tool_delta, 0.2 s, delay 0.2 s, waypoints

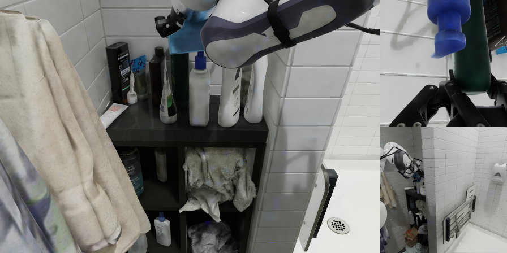R -28 199 745, -19 62 76, -97 0 -24, 41. Camera 397, 0 54 84, 100 0 0

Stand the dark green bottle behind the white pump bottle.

R488498490501500501460
